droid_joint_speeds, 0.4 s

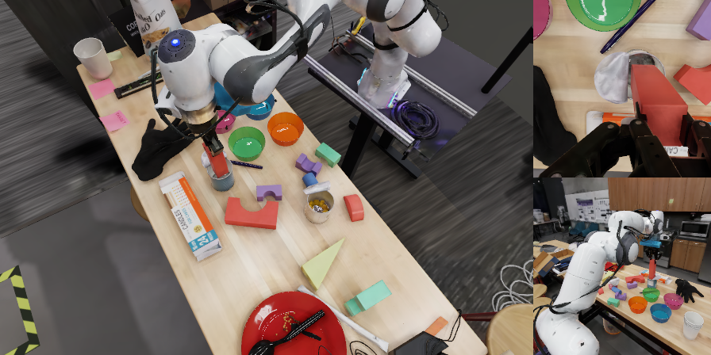R joints -9 32 6 -66 -3 98 7, 710 -59 210, -3 1 -100, 18 98 0, 29. Camera 922 392 962, -30 -34 -89, -74 67 -1

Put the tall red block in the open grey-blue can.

[0.00, 0.01, -0.01, -0.13, 0.00, 0.14, 0.00, 1.00]
